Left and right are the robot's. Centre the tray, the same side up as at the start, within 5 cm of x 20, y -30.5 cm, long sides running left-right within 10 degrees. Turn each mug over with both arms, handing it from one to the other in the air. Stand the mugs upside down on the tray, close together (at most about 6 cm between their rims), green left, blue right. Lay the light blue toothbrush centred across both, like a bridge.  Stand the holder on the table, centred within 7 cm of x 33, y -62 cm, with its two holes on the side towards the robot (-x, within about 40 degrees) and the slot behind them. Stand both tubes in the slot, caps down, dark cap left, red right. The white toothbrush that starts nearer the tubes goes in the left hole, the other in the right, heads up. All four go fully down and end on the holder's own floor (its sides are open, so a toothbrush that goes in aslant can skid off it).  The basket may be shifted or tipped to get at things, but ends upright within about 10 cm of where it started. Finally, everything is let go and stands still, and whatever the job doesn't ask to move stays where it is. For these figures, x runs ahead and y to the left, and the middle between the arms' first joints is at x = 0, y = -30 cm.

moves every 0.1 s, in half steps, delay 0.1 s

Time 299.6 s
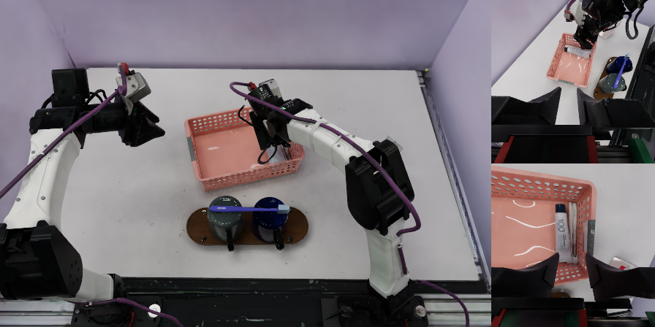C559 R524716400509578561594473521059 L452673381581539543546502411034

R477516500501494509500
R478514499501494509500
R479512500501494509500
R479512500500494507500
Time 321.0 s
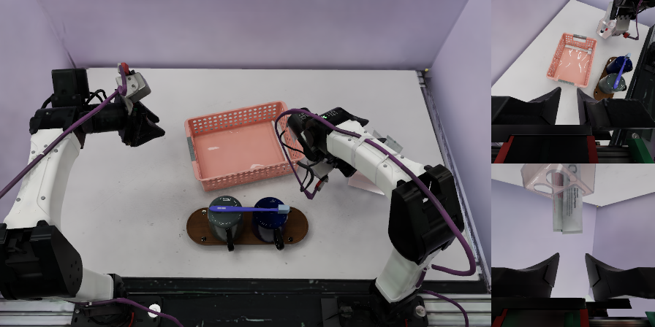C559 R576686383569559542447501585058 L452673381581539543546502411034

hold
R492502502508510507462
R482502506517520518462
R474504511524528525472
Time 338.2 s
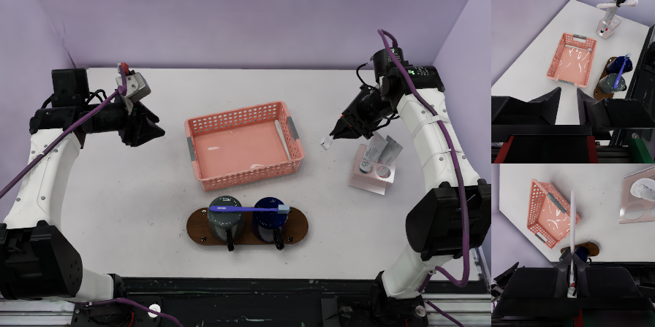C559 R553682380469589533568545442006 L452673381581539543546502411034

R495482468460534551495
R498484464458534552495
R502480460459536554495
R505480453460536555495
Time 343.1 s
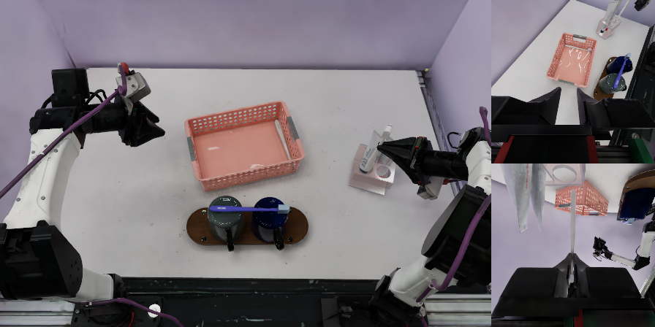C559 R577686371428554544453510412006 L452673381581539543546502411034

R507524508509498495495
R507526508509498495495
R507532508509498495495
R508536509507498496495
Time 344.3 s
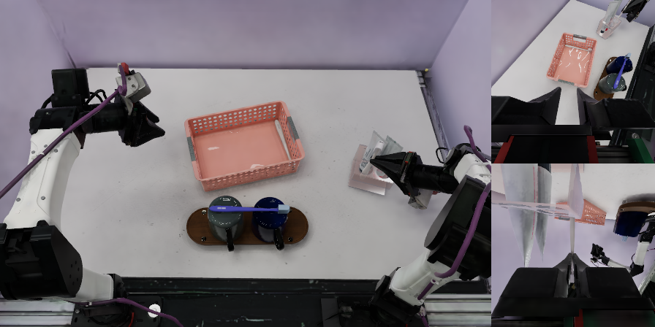C559 R577701371429553545454513412006 L452673381581539543546502411034

R507536508
R507536508
R507534508
R506536506
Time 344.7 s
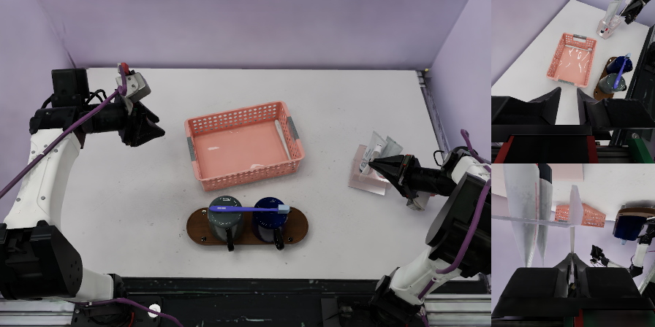C559 R577704371429553546454513412006 L452673381581539543546502411034

R506530506
R506524506
R506520506
R506518506
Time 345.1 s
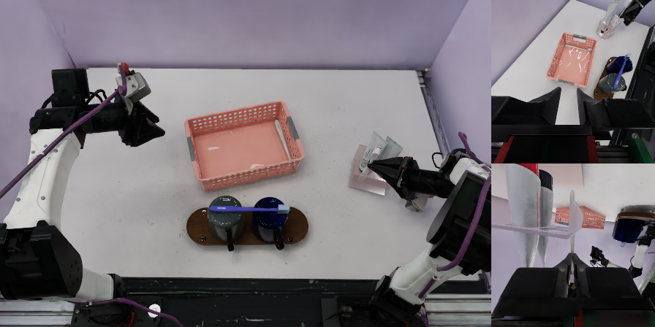C559 R578706371429553546454514412006 L452673381581539543546502411034

R505518504
R505516504
R505514504
R504508502
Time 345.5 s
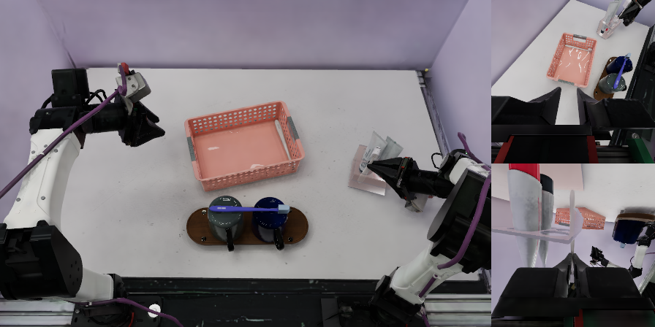C559 R578707372428553545454513412006 L452673381581539543546502411034

R503504501
hold
hold
hold
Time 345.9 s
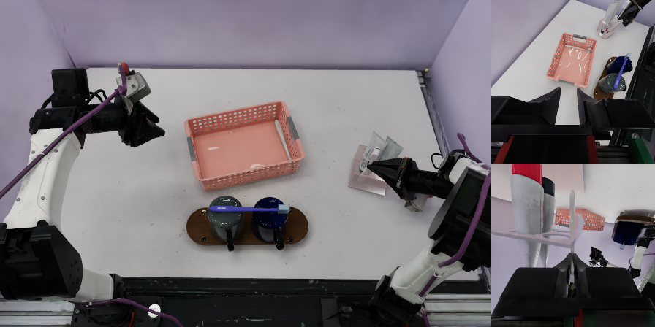C559 R578708372429553546455514412006 L452673381581539543546502411034

R500504500
R500508500
R500508500
R500508500
R502506499
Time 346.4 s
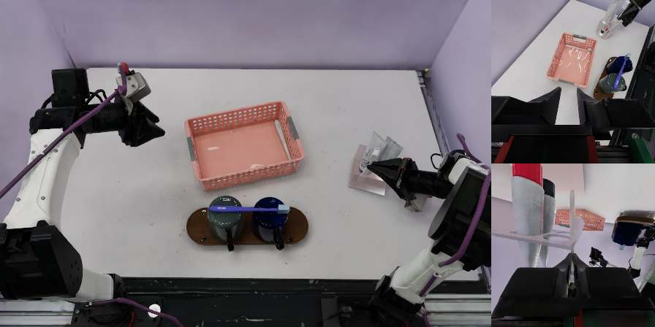C559 R578708372429553546455515412006 L452673381581539543546502411034

hold
hold
R500502500497500499530
R500502500499500498530
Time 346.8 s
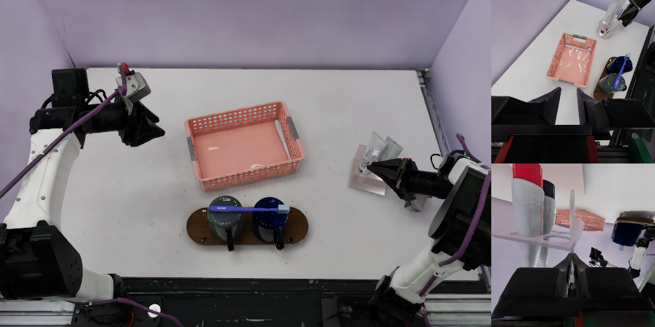C559 R578708372429553546455515412008 L452673381581539543546502411034

R500502500499500498526
hold
hold
hold
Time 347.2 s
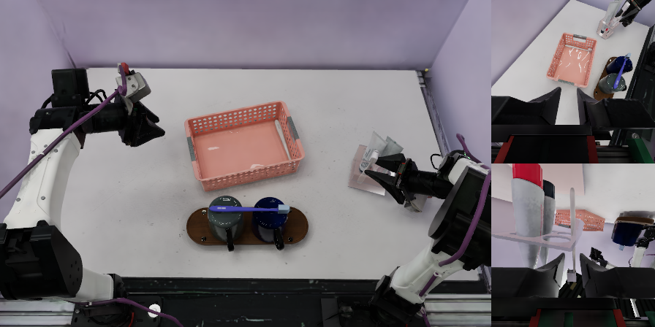C559 R578709372429553545455515412035 L452673381581539543546502411034

hold
hold
hold
hold
hold
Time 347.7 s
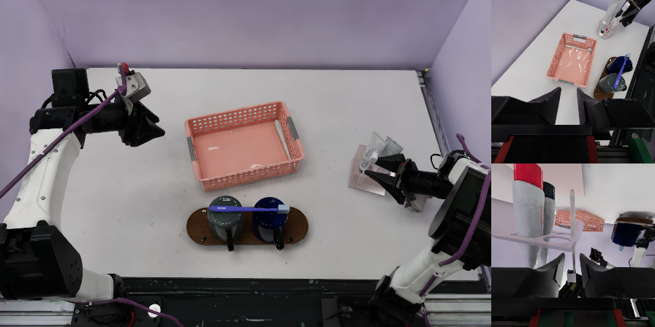C559 R578709372429554545455515412035 L452673381581539543546502411034

R522494482
R546490464
R556466456
R557442458
R530398469
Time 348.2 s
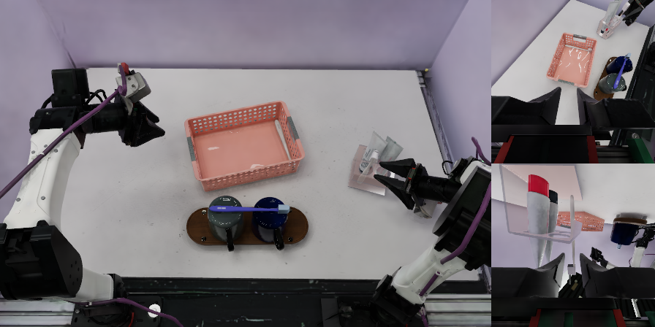C559 R587705367431554547453516413035 L452673381581539543546502411034

R507366475499494503500
R493390481498494504500
R489422481
R486460480
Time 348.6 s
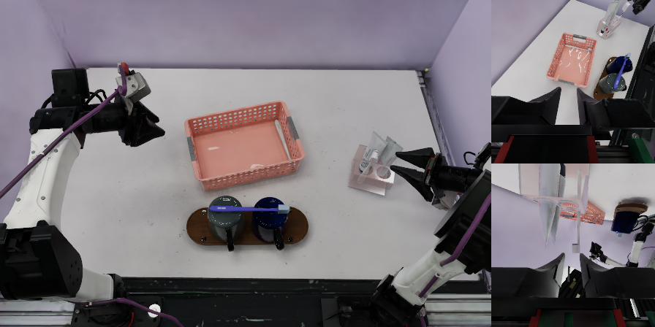C559 R588693366430554546455517412035 L452673381581539543546502411034

R492478486
R497482490
R499482494
R500484496
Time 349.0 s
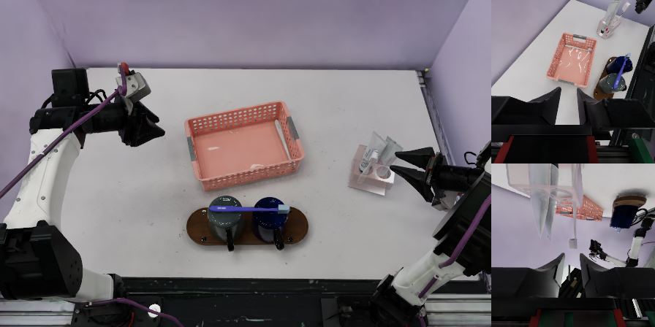C559 R587692365428553544455512411035 L452673381581539543546502411034

R502484499
R503488501
R503492501
hold
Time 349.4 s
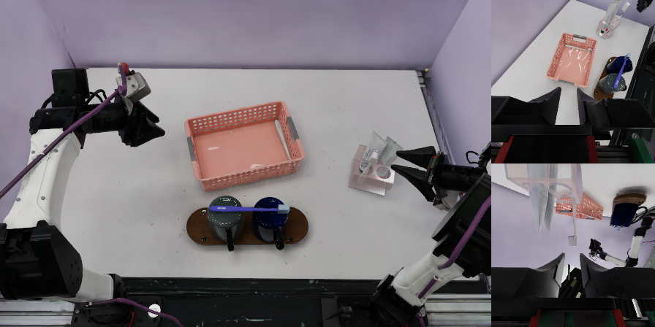C559 R587690365428553545455514412035 L452673381581539543546502411034

hold
R495482496504494486481
R492462491508488470481
R487450489511480459486
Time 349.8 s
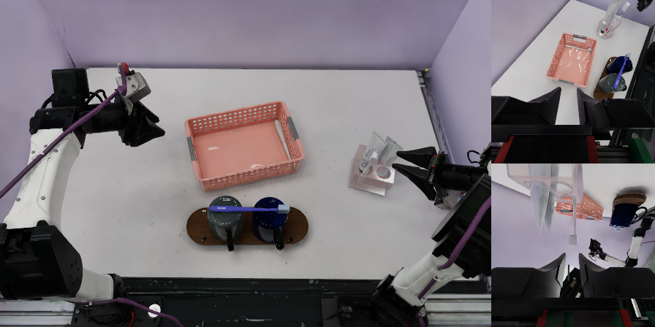C559 R588688364430556545457517412017 L452673381581539543546502411034

R481448490512474454500
R472464495509470456500
R470480501505468458500
R473490509505466458500
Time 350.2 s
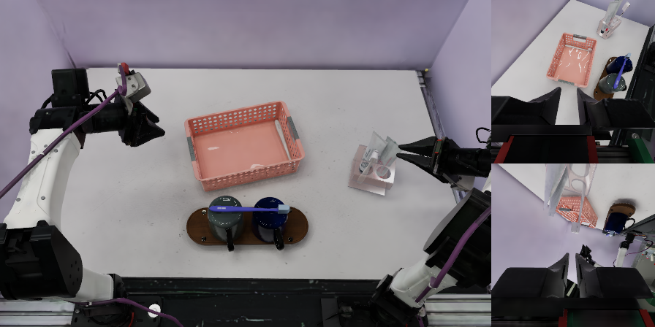C559 R585679364439567542474533409016 L452673381581539543546502411034

R474492515507466457500
R474496522510466457500
R472504528508466458500
R473512534507464457500
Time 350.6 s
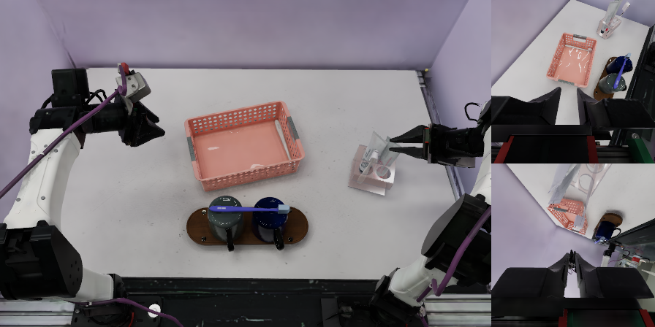C559 R579675366447577537498542409016 L452673381581539543546502411034

R476516542507464457500
R475524549504464456500
R475530552504466456500
R471534554506466455500
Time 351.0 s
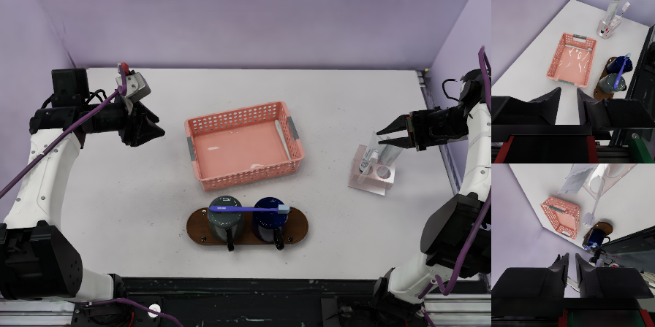C559 R573674371457585532524544413016 L452673381581539543546502411034

R470536557508468454500
R471538561509468451500
R469540566510468450500
R468544569510468450500
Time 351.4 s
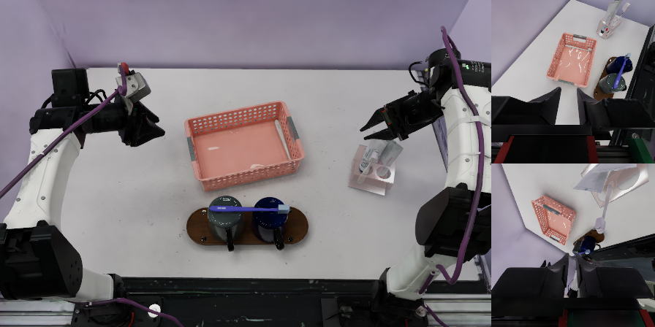C559 R566676376469591527547539421016 L452673381581539543546502411034

R466546568512470449500
R466548568512470449500
R464546569514470448500
R463546568516470447500
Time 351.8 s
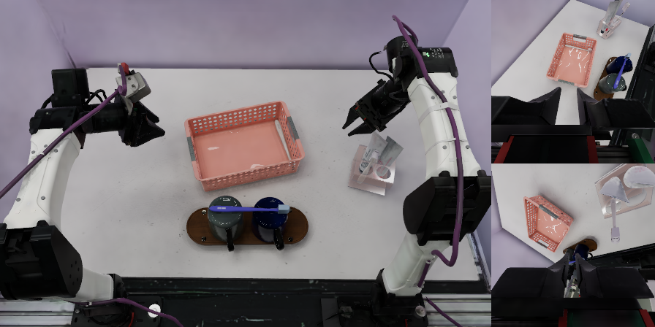C559 R558681382484595525568529433016 L452673381581539543546502411034

R463548568516472447500
R461548564516472447500
R461548564517472446500
R461548564518472448500
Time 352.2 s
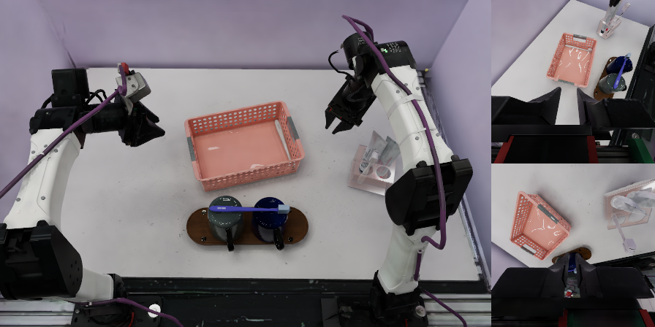C559 R550686387500596528583515447016 L452673381581539543546502411034

R461546560520472447500
R461544560520472447500
R461542560522470446500
R459540561523470448500
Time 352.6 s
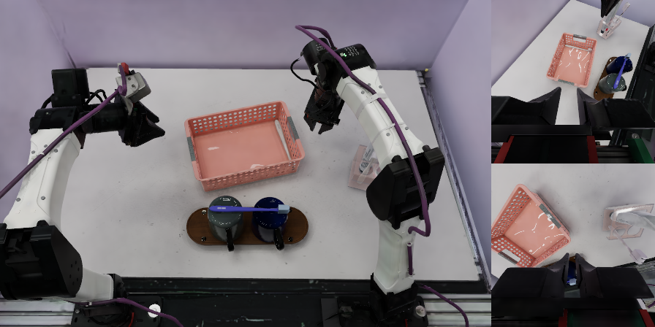C559 R543692390516593533593498463016 L452673381581539543546502411034

R460540558523470448500
R460536558523470448500
R458534559524468449500
R457532557524468449500
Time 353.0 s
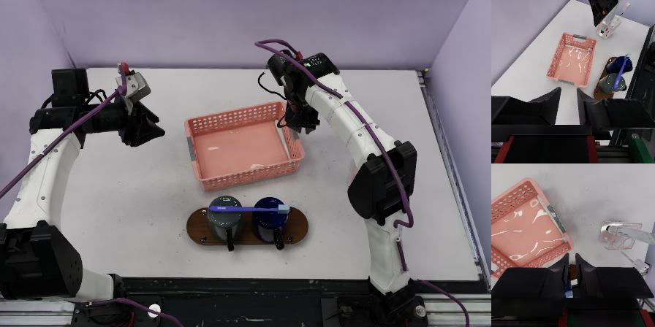C559 R536697394528586542595479479016 L452673381581539543546502411034

R455532554522468450500
R466550552520474458500
R476562551519482468500
R488562544516490477500
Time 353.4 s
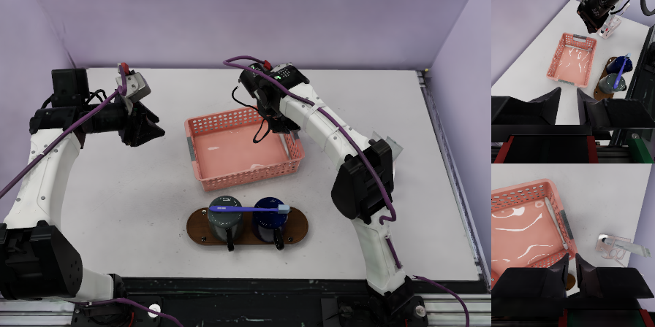C559 R530703398535578551592462494016 L452673381581539543546502411034

R496566537513496483500
R497560534515498489500
R498560533513500490500
R498554529512502493500
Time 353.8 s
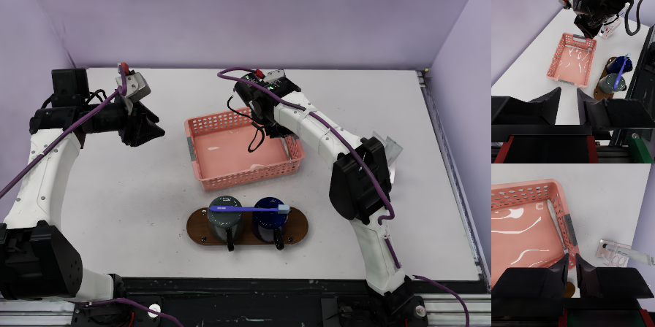C559 R530710399537577553591459496016 L452673381581539543546502411034

R496542530513502495500
R499540526512504493500
R503542521509504492500
R505544520509504492500
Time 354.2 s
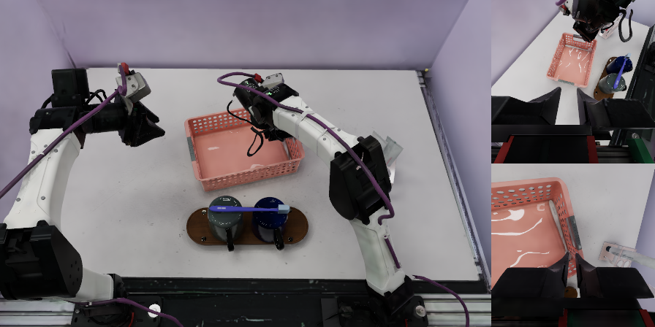C559 R529712401536576555592460496016 L452673381581539543546502411034

R505548520507504492500
R507544519507504492500
R505534520508504493500
R506530518508504493500
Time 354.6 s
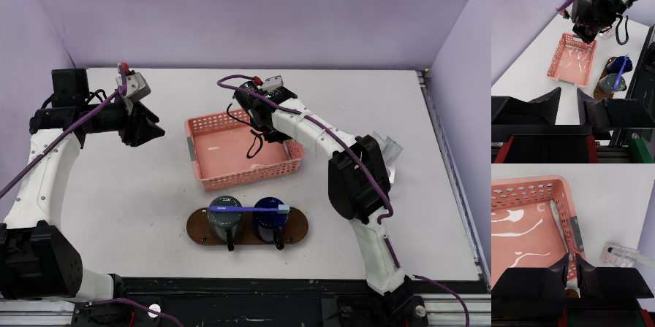C559 R529715401536576555591460496016 L452673381581539543546502411034

R507528517507504492500
R508528514507504492500
R508528514507504492500
R507526512505504493500
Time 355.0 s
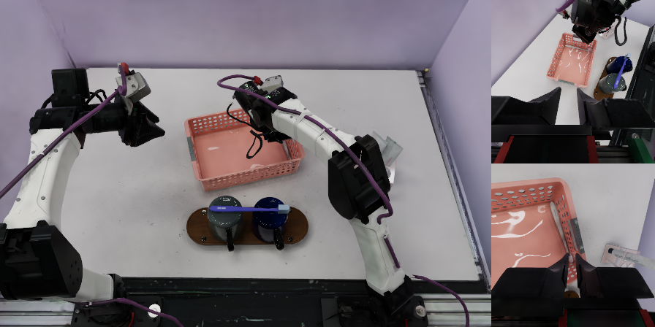C559 R529716402537574556591459495016 L452673381581539543546502411034

R503518510504502495500
R501506506
R500496504
R501492502
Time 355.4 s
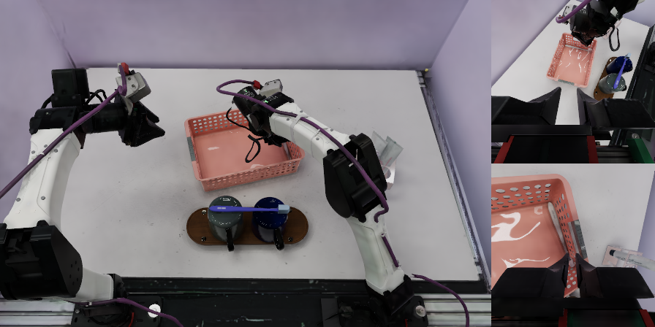C559 R530719403539573556590457493016 L452673381581539543546502411034

R500492500
R499492498
R499494498
R499494498
R499494498
R499494498
R499494498
R499494498
R499494498
R499494498
R499494498
R499494498
R499494498
R499494498
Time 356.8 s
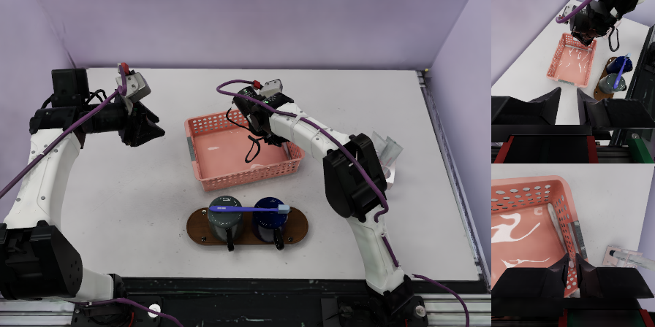C559 R530719403540572556590456493016 L452673381581539543546502411034

R500494500
R500494500
R498516501502504503500
R499538503506506506500
R499538503506506506500
R499548503507508508500
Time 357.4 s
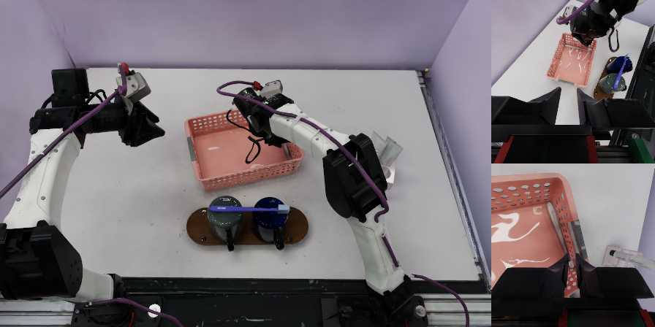C559 R531722402540573556589456493016 L452673381581539543546502411034

R494542510509510511500
R494540513511510512500
R494540510509508511500
R493540508507506508500
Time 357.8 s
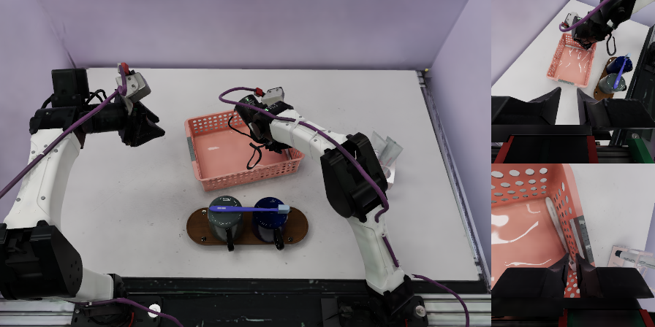C559 R531727402540572556590458490016 L452673381581539543546502411034

R493536508507506508500
R495530507506506506500
R497534506503506505500
R499536505502504503500
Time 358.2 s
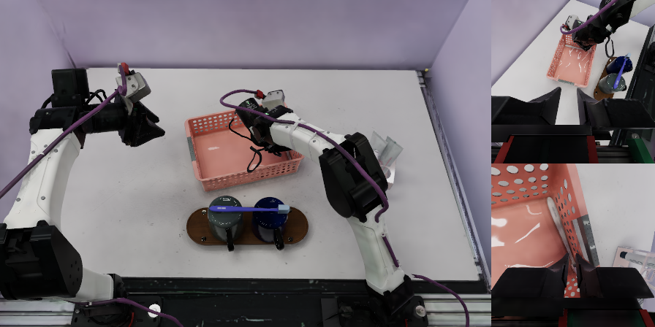C559 R530729403539572558591460489016 L452673381581539543546502411034

R499540505
R499546503
R498542501
R498540501
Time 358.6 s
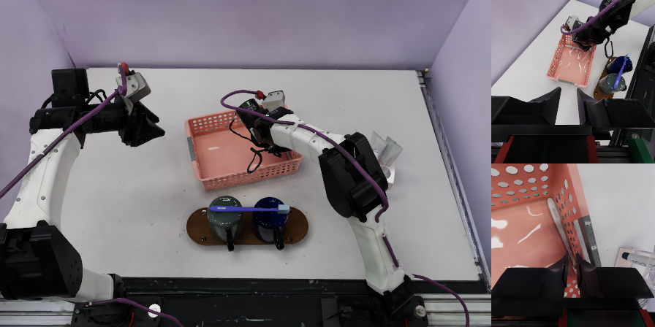C559 R530730403538572558591461488016 L452673381581539543546502411034

R498536501
R500536500
R500538500
R502538499
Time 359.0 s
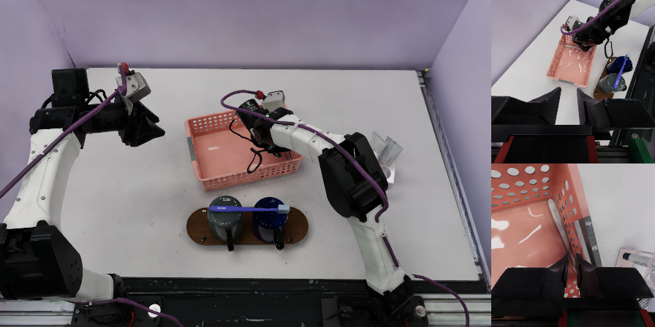C559 R530730403538571559591461488016 L452673381581539543546502411034

R502536499
R501532497
R501524497
R499510498
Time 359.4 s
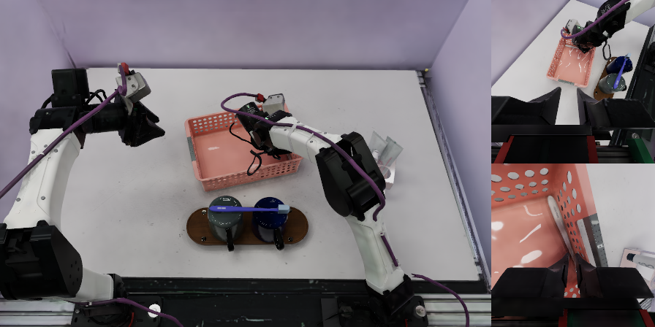C559 R530734403539572558591461487016 L452673381581539543546502411034

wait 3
R495498499501496509500
R490496499498492517500
R485498497498488524500
R477498497495482531500
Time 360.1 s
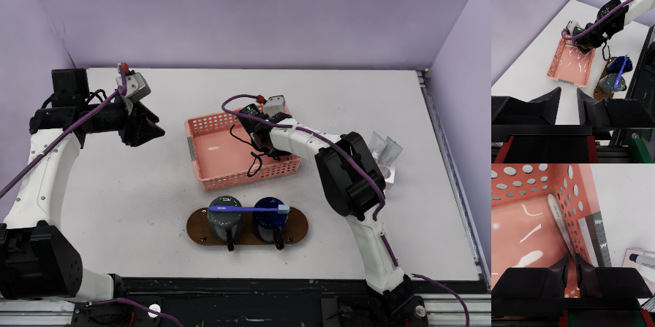C559 R530735403536573558593464487016 L452673381581539543546502411034

R469500495492480535500
R461500493492480537500
R454500492493484539500
R451498491493486539500
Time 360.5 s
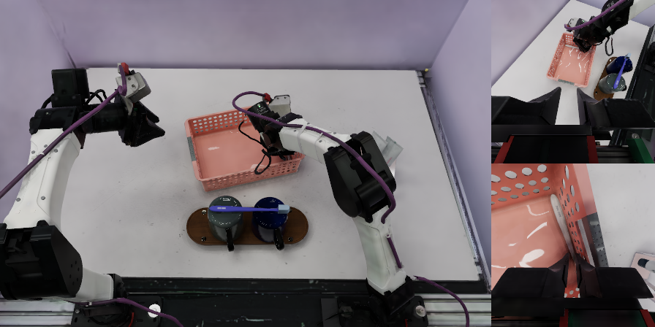C559 R529735404525577559597476490016 L452673381581539543546502411034

R453498490493488532500
R454498488490488531500
R457496486488488528500
R459496485487488526500
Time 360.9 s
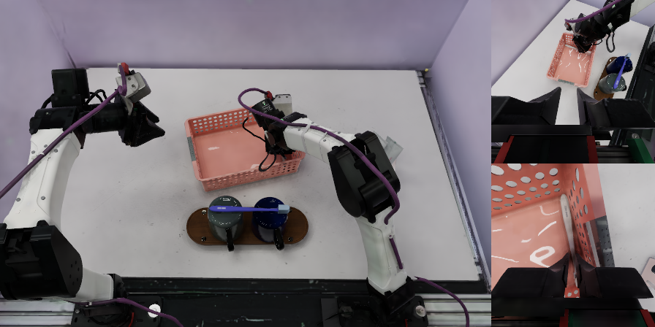C559 R526735404514580558599488493016 L452673381581539543546502411034

R466496485489488520500
R468494484491490517500
R470496485492490514500
R473496486493492511500
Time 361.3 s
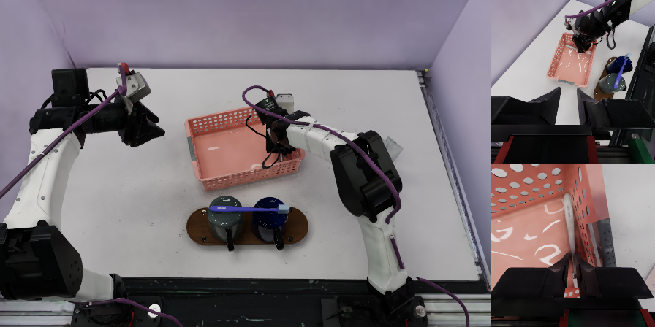C559 R525735404510582556599492493016 L452673381581539543546502411034

R476500486493492511500
R476500486493492508500
R476500486493492508500
R478500485493492508500
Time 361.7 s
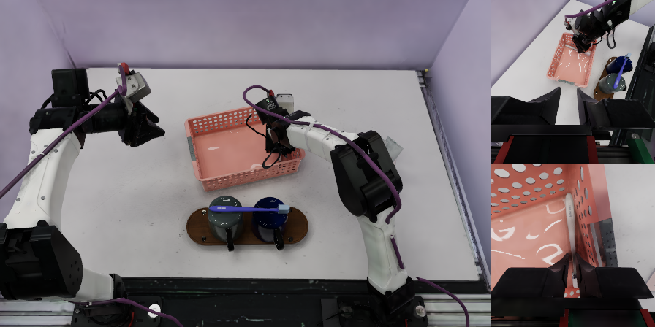C559 R525735404509582556600493494016 L452673381581539543546502411034

R479500487495492507500
R480500486494492506500
R480500486494492506500
R483500487494492506500
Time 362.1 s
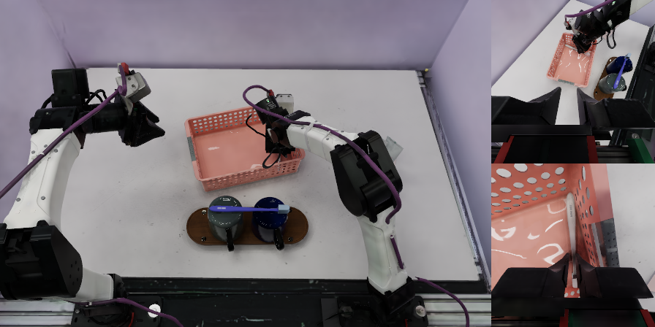C559 R524735404508582556600494494016 L452673381581539543546502411034

R483500487494492506500
R486500487495494503500
R490500490497494502500
R494500490
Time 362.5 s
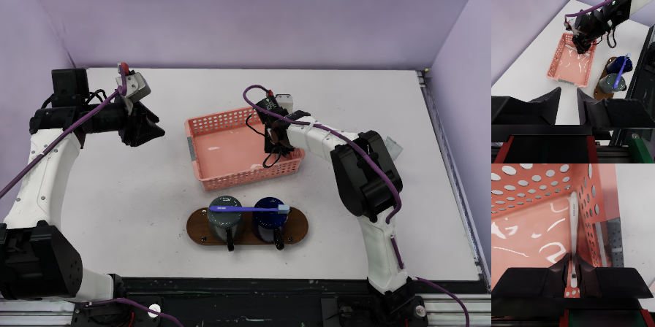C559 R523736404506583556600496495016 L452673381581539543546502411034

R494500490496496500484
R494500490496496500484
R495500491497496499490
R495500491497496499492
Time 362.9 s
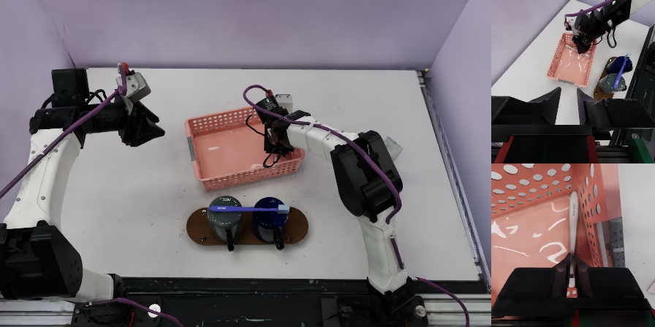C559 R523736404505583555600497496008 L452673381581539543546502411034

R497500490497498499492
R497500490497498499492
R497500490
R498500492
R498500492
R498500492
R498500492
R498500492
R498500492
R498500492
R498476492
R498452492
R498406489
R500358496
R502318508506504503492
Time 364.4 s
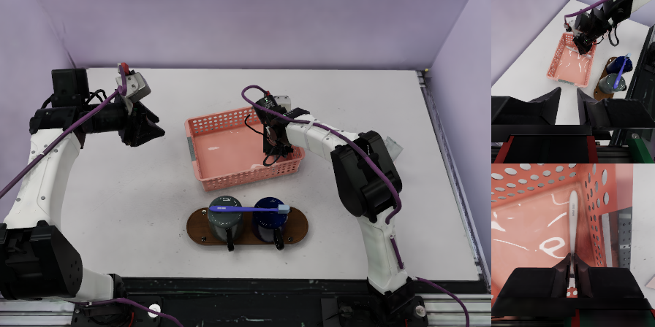C559 R521730400503588548600497499008 L452673381581539543546502411034

R507338517512506505492
R514334513510512506492
R549368497501522513492
R580380491495530524492
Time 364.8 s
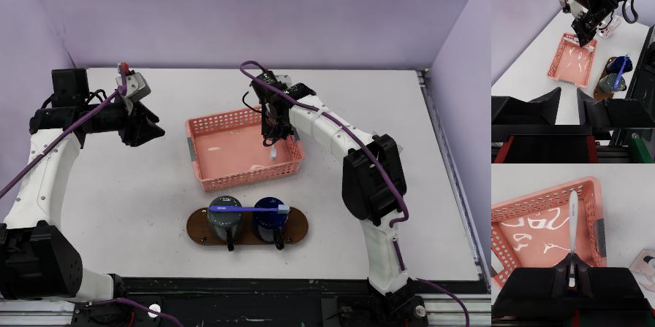C559 R519711401500587549600501499008 L452673381581539543546502411034

R599402484495534531492
R613408483497538534492
R595422484501534530492
R577430481502530531492
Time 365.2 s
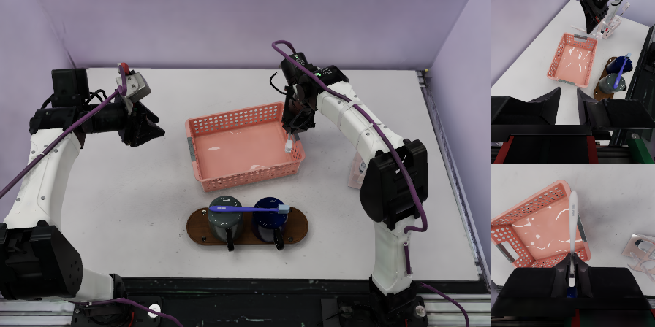C559 R535700396494590543597516480008 L452673381581539543546502411034

R571436482502528531492
R564446486503524529492
R572438488504528530492
R577434490505530532492
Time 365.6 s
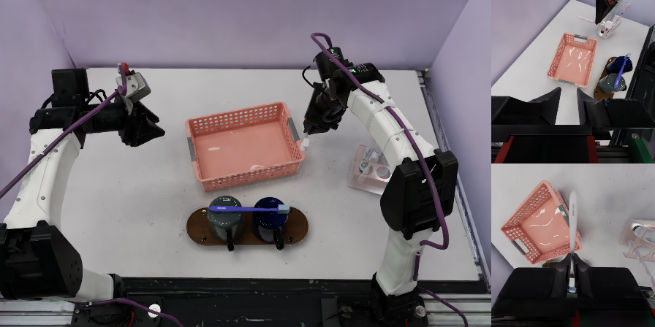C559 R544695392485590540590529468008 L452673381581539543546502411034

R564440491504526528492
R571436491505528532492
R577432493502528536492
R587432494502530538492
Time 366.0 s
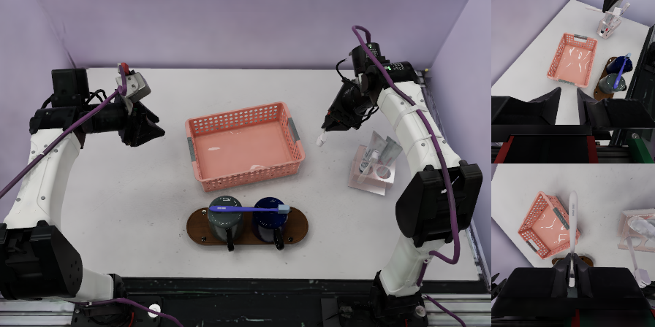C559 R554688390476589540579542455008 L452673381581539543546502411034

R597430499500532537492
R583432503504526530492
R575432502506524527492
R578438503505524525492
